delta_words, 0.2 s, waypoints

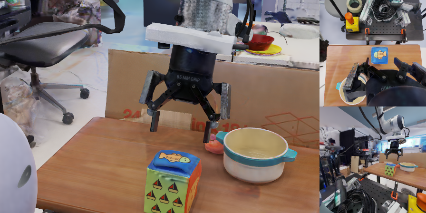R 32 345 628, -18 90 -39, -95 -6 32, 89. Camera 467, 0 42 91, 100 0 0

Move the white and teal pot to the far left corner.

R right 21 up 3 away 16 tipaway 6 ccw 6 tipright 1
